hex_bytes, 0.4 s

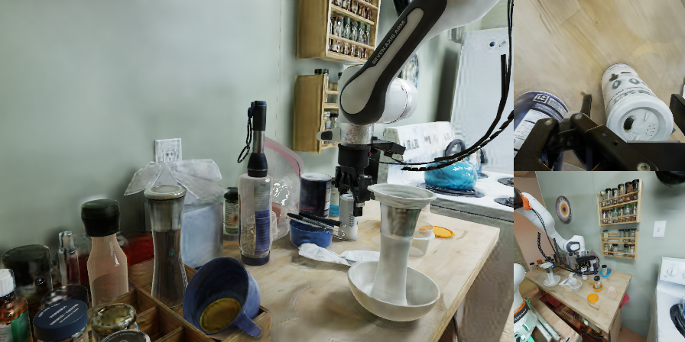R 241 262 797, 2 100 -1, 19 -2 -98, 74. Camera 339, 0 21 98, 100 -2 0

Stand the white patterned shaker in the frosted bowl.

7FE7FA7F0801805808D7E
